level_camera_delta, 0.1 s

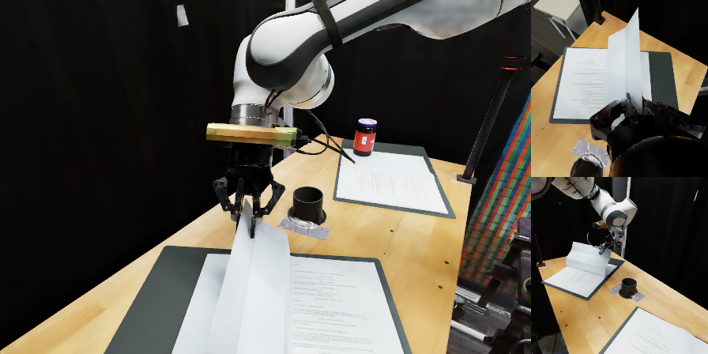R -38 335 397, -8 86 -50, -99 -3 10, 22. Camera 474, 0 50 87, 100 1 0

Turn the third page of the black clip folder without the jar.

R479490509501498499536
